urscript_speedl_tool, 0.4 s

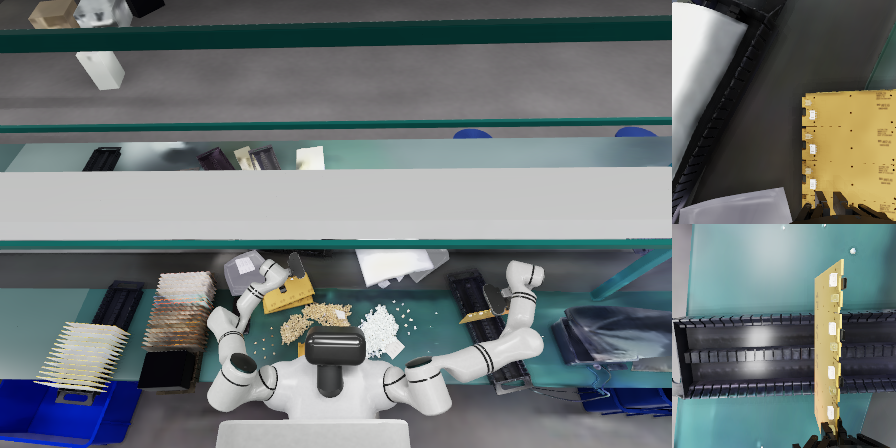R 592 1178 410, 23 97 4, -19 0 98, 6. L -260 1276 553, -9 96 28, 36 29 -89, 13. Camera 1346, -2 83 55, 100 3 0

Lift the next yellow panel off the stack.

speedl(in_tool([-0.031, 0.006, 0.023, 0.00, 0.01, -0.03]), a=5) # right
rq_move(255) # right
speedl(in_tool([0.000, 0.000, 0.000, 0.00, 0.00, 0.00]), a=5) # left
rq_move(206) # left
